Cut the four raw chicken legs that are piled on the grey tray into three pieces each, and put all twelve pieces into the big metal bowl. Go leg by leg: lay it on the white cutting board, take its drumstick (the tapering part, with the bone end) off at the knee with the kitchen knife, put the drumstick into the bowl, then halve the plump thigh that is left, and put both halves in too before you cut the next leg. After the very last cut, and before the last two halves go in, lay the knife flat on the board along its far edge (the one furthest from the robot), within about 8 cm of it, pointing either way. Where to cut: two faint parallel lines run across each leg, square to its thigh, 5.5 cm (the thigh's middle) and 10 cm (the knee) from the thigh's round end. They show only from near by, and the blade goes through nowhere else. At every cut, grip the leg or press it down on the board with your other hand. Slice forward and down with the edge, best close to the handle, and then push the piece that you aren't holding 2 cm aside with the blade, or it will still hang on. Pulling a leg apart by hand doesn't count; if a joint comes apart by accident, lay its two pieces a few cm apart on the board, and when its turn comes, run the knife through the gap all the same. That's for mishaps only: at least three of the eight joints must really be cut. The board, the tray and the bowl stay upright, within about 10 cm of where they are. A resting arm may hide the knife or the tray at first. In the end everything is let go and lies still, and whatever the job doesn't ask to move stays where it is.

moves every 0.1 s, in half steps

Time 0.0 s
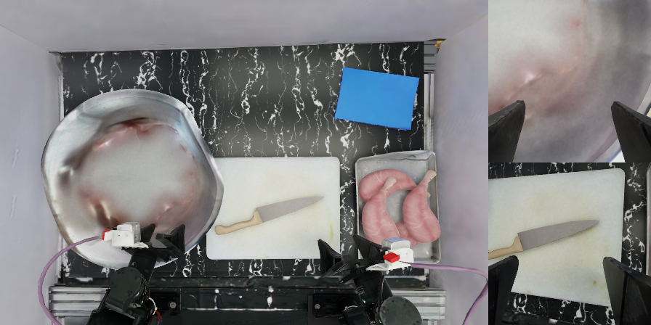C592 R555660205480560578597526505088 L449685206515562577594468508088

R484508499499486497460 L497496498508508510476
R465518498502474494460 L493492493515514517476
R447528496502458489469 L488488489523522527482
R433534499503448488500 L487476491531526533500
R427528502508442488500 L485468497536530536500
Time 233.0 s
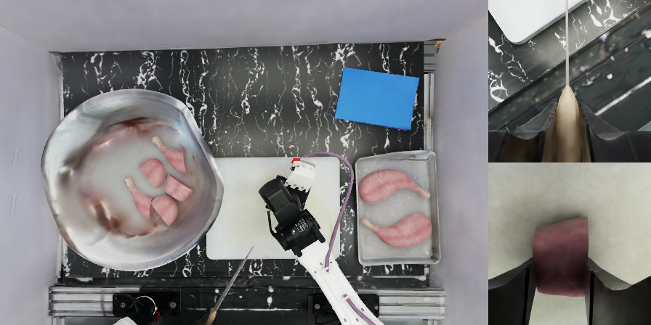C592 R529708222509594533596501472044 L479690145542564565584501445020

R506518492498502499460
R506518492498502499460
R506496492501494498490
R503474492503488499490
R492436490508474503490
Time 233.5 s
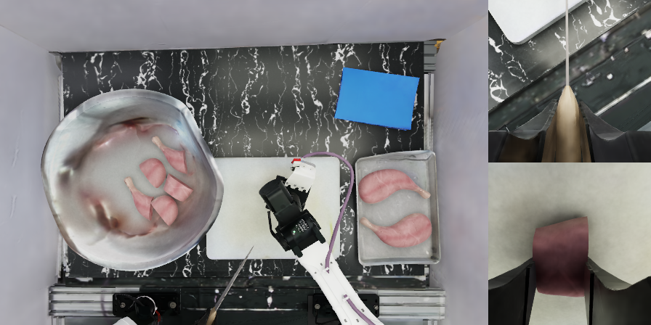C592 R529708222509594533596501473044 L479690145542564565584501445020

R483398489514462504490
R449374486521450509490
R417362484524444514490
R386370484526440515490
R371382484525440517490
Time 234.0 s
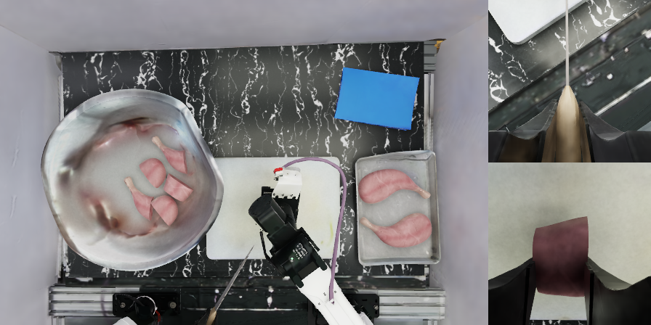C592 R519693220496590543600505498044 L479690145542564565584501445020

R371390482523442515490
R373390481525444517490
R383402485523448515490
R389420486522452514490
R401438490518458512490
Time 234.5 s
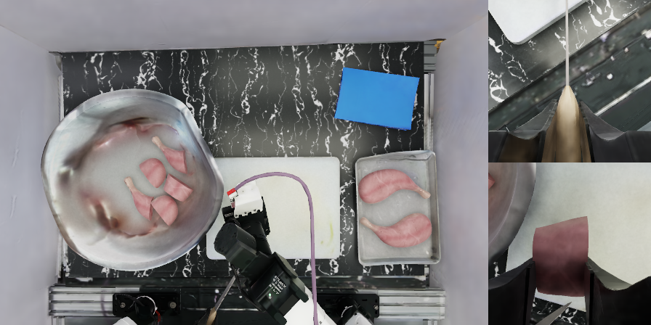C592 R498679216477583550596510528044 L479690145542564565584501445020

R400452491518458512490
R392458493520458513490
R389456494521458516490
R381454495524458518490
R378456496523458520490
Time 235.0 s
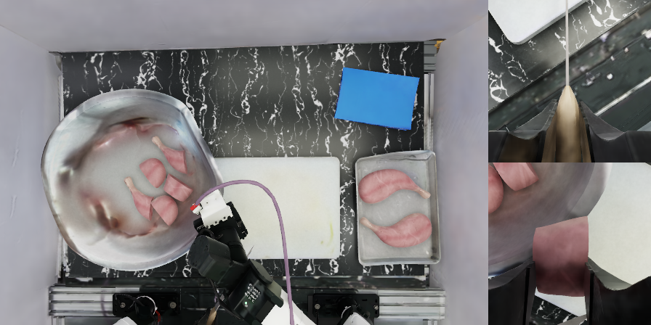C592 R483679213466580549588508547044 L479690145542564565584501445020

R377458498524458521490
R374458495523458523490
R372458494523458523490
R375454494523458523490
R370452493525456524490
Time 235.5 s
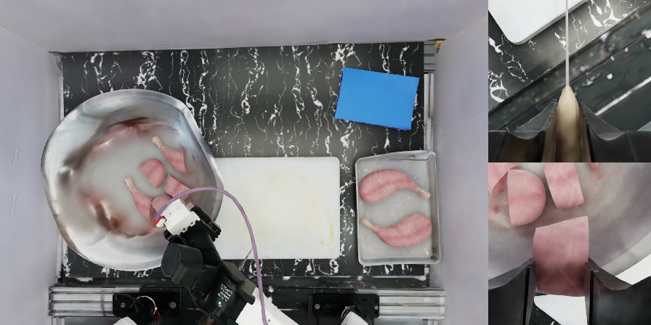C592 R465681211454575547576507564044 L479690145542564565584501445020

R371450492525456524490
R372450490525456524490
R371450489524456525490
R372450487524456525490
R373448488524456525490
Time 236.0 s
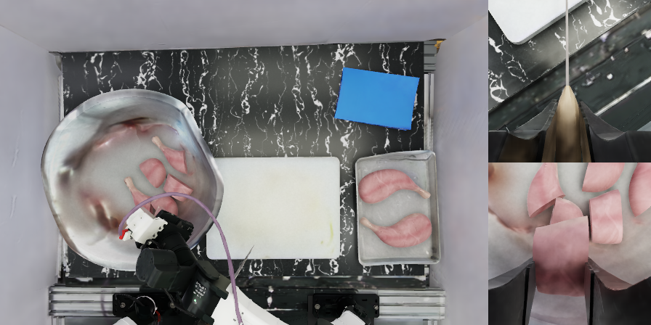C592 R447682209441569542561505579044 L479690145542564565584501445020

R375454487524454525490
R377460483524452525490
R391462483522458524490
R408484483518468519490
R423502485513476516490
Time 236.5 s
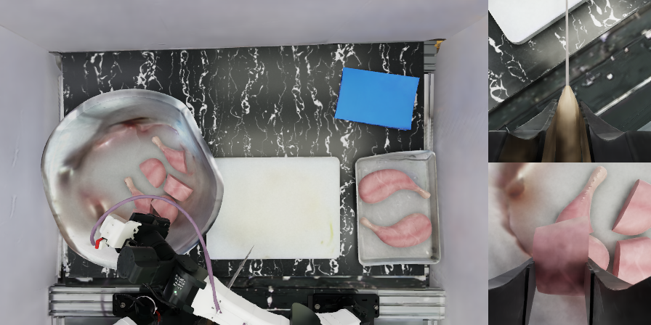C592 R432688207432565535546501589044 L479690145542564565584501445020

R433510489509482516490
R442494493509486516490
R450486496508488517490
R455474496509488518490
R459480497508490517490
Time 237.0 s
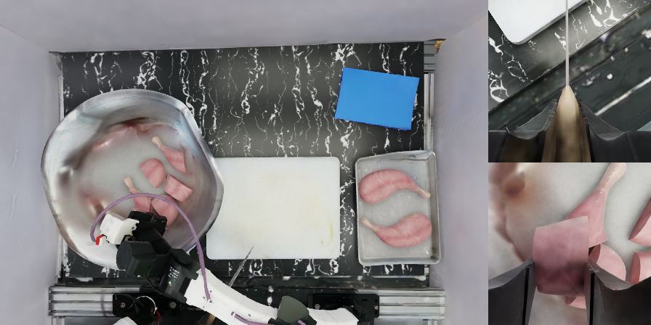C592 R428697206432566533544500590044 L479690145542564565584501445020

R462484496509490516490
R463482495507490514490
R467482492506490513490
R468484493506490513490
R472484496507490512490
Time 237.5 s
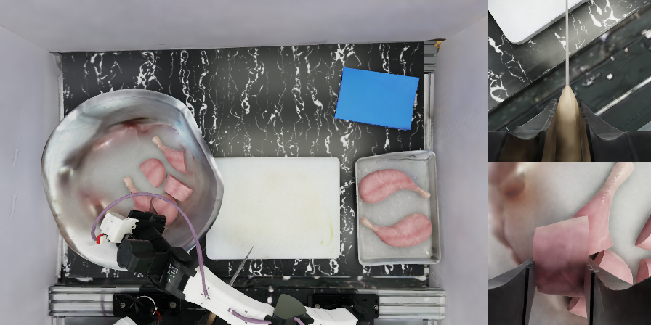C592 R426700206432566532543500590044 L479690145542564565584501445020

R472486496505490511490
R474490495505490511490
R474488495505490511490
R474486495505490511490
R474486495505490511490
R476486496505490511490
R477486495505490511490
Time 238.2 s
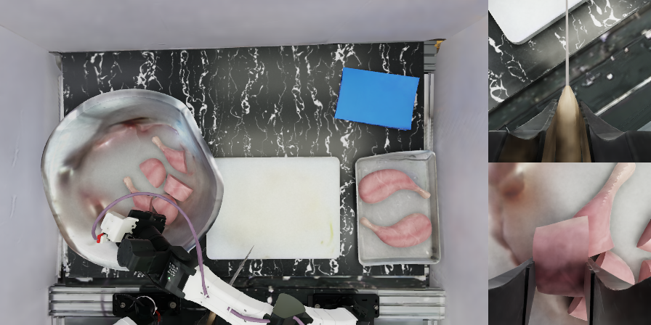C592 R426701206432565532543500590044 L479690145542564565584501445020

R477486495505490511490
R479488496503492509490
R483488493503494507490
R487490494501496506490
R492492494
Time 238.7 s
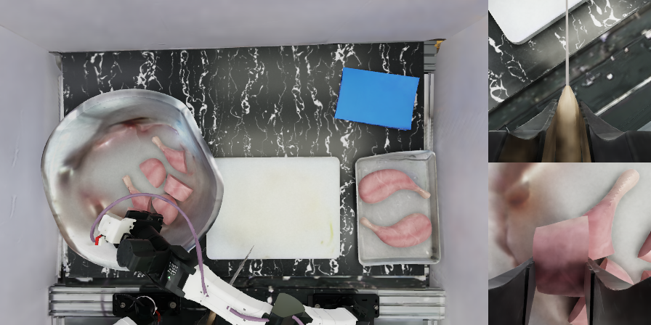C592 R424701206428562532540500592044 L479690145542564565584501445020

R496492495
R499494497
R501496498
R503496502
R503496502
R503496502
R503496502
R503496502
R503496502
R503496502
R502496501
R502496501
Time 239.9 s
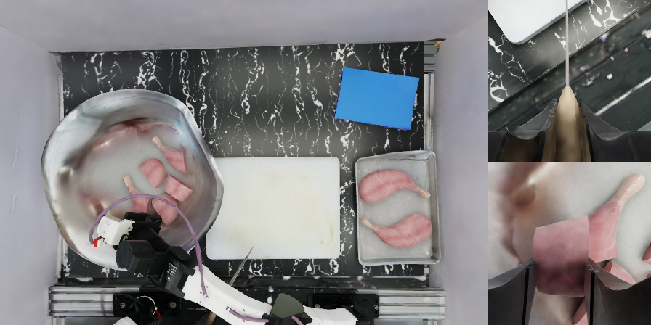C592 R423700205427562531539500592044 L479690145542564565584501445020

R502496501500500500517
R502496501500500500517
R502496501501500498516
R503496502
R502496501
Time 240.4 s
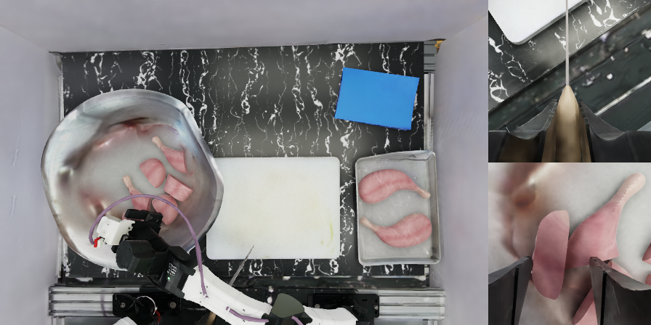C592 R423700205427562531539500592060 L479690145542564565584501445020

R502496501
R502496501
R507474500
R511452498
R527412492497508501500
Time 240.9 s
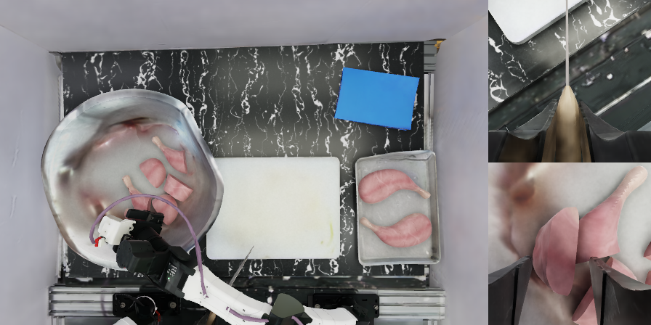C592 R424701205429564530539500592060 L479690145542564565584501445020

R540370486498516503500
R562364493496526507528
R580382498493534510528
R591432500489538505520
R596480511487540501500
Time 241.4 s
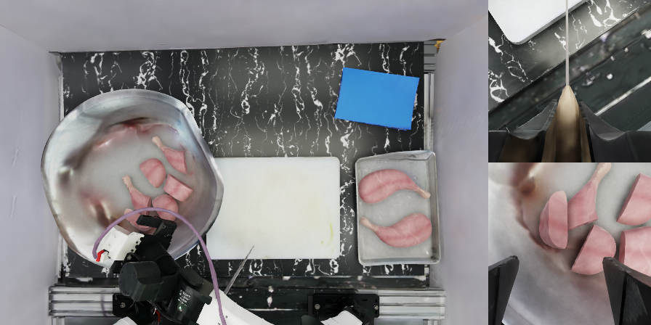C592 R436681202432563538551503586088 L479690145542564565584501445020

R589504521487540501500
R595508530487542501500
R569494534491534506500
R569476536493536510500
R572472533495536511500
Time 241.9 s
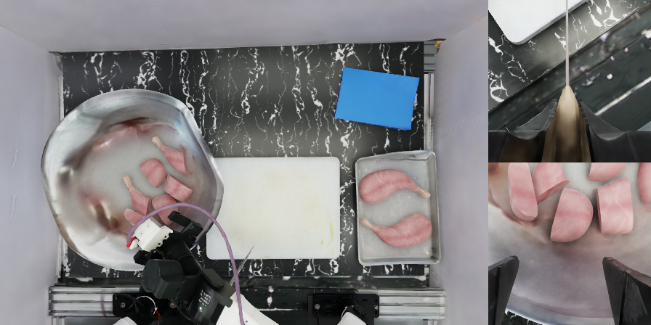C592 R451684204442568544566507574088 L479690145542564565584501445020

R588480530493538507500
R571482528496532507500
R571484530494534508500
R579492529494534506500
R595500527491538503500
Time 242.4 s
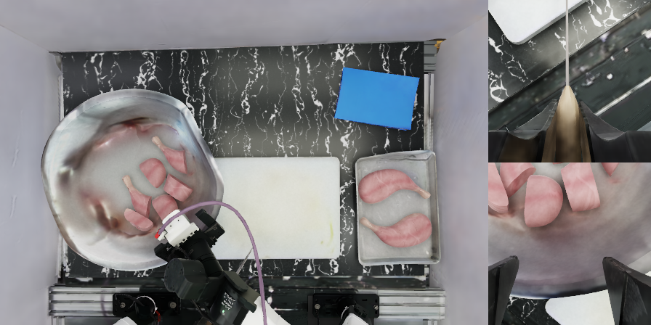C592 R465681207449570551578512562088 L479690145542564565584501445020

R576496526493532503500
R578492527493534503500
R584500522492534502500
R603510518487538498500
R587512517489532498500
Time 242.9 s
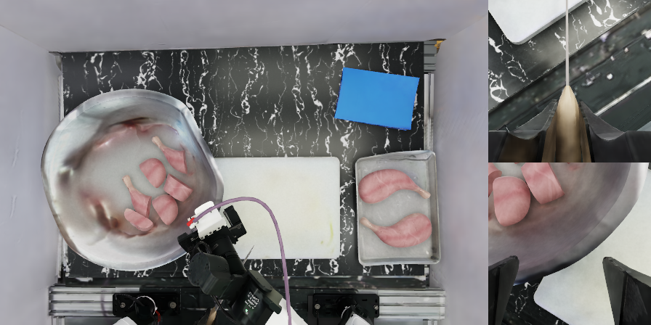C592 R479679211457570557587516546088 L479690145542564565584501445020

R588508520489534498500
R590512516489534498500
R605520515486538496500
R589518514488532497500
R589516514488532497500
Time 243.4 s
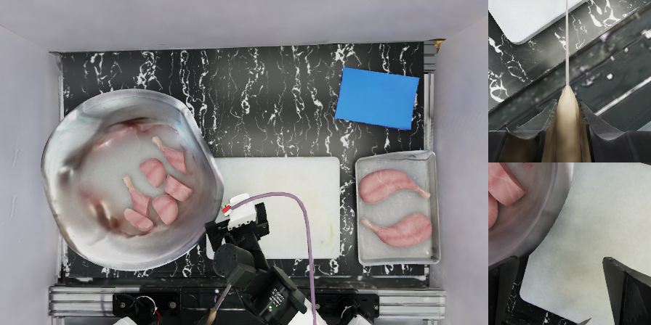C592 R493679214467573560594519530088 L479690145542564565584501445020

R590518512488534497500
R606526510486538496500
R588522508489532495500
R590522509489532495500
R590522509488532497500
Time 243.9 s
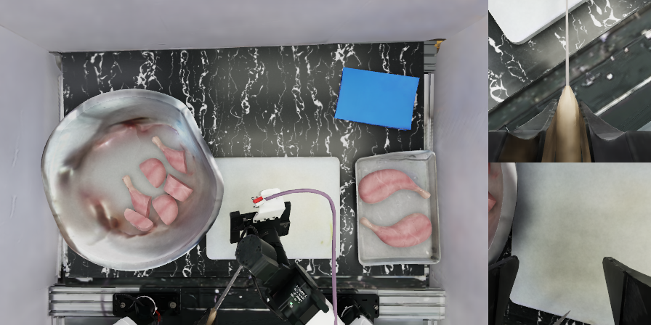C592 R506680217476576561597520513088 L479690145542564565584501445020

R606528510484536495500
R589526506486530496500
R586524504486530496500
R588526501485530497500
R603530504483536496500
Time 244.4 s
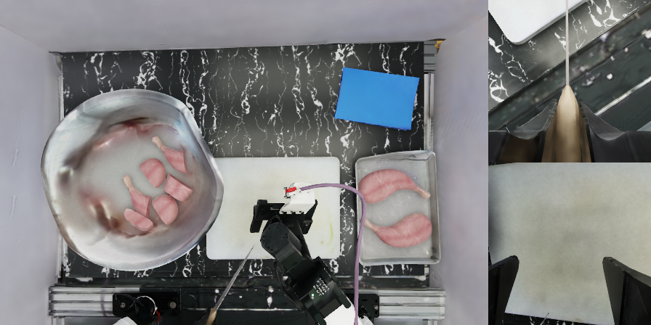C592 R521681220487579561598520494088 L479690145542564565584501445020

R587526500485530497500
R583526498485528497500
R583528495484528499500
R599530499482534498500
R582528496482528498500
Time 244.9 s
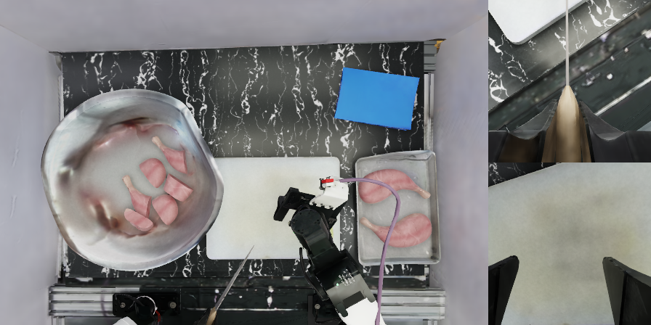C592 R537683224499581558595519475088 L479690145542564565584501445020

R578526494481528500500
R578528491481528500500
R594528495480532501500
R577526493483526501500
R575528492483526501500
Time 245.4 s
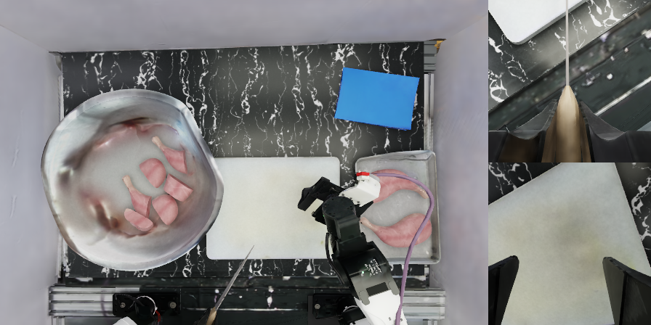C592 R552684226508584553589518458088 L479690145542564565584501445020

R575530492482526502500
R589530496480532501500
R575530495480528501500
R570532496480526501500
R569530500480526501500
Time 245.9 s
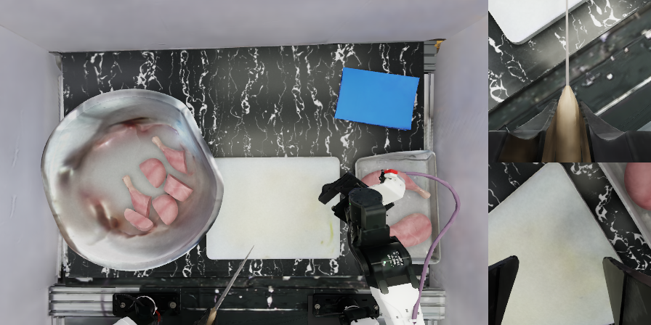C592 R565686226516587547581515444088 L479690145542564565584501445020

R587526507482532502500
R570520506484528502500
R569522505483528503500
R568522502483528503500
R587524507481534504500
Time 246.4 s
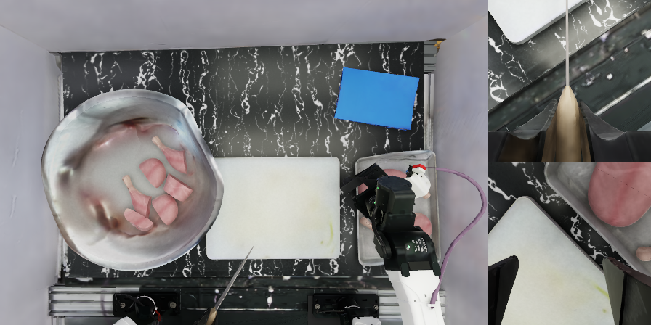C592 R580687229523589539570513430088 L479690145542564565584501445020

R571524501483528503500
R569524500481528504500
R569526498481528504500
R585524501481534504500
R572526497483528503500
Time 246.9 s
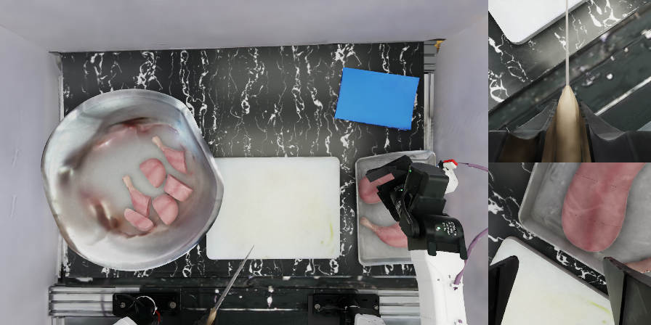C592 R595689233528591530557509418088 L479690145542564565584501445020

R563532491482526502500
R553532492482524502500
R555532496482524502500
R559534494484526502500
R551532488484524502500
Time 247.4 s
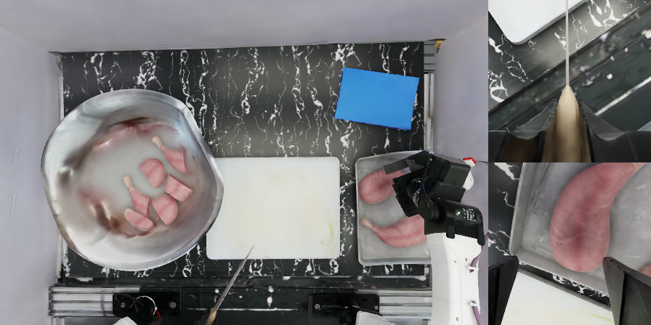C592 R604692234530593522546507412088 L479690145542564565584501445020

R533526486486518500500
R528524487486516500500
R525526488486514500500
R528530487486514500500
R529532485486514500500
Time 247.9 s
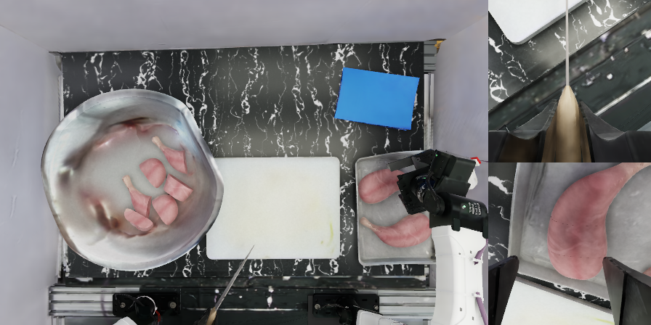C592 R607694235530593519541505409088 L479690145542564565584501445020

R529532485487514498500
R529530485487514498500
R525524488488512499500
R520520487489510498500
R516518487489510498500
